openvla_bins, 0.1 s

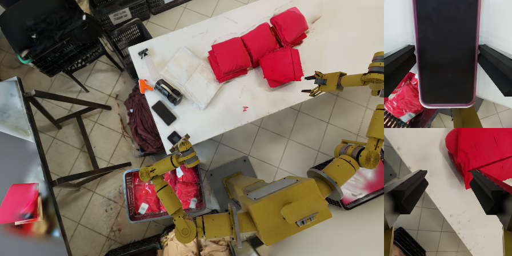R 618 -234 1180, -20 -13 97, 20 -98 -9, 57. L -84 94 1375, -14 2 99, 73 -68 12, 76. Camera 1378, -1 -17 -99

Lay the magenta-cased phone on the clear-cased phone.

128 128 128 128 128 128 167 122 117 122 127 128 129 196
